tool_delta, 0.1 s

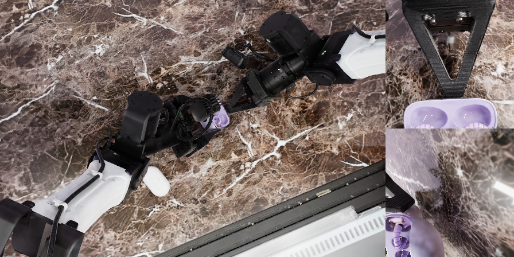R 80 724 183, -73 55 -41, 50 84 22, 0. L 26 717 158, 76 52 39, 46 0 -89, 65. Camera 753, 0 98 19, 100 0 0

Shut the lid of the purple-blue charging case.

R502484501498502501500 L513497495501502502495
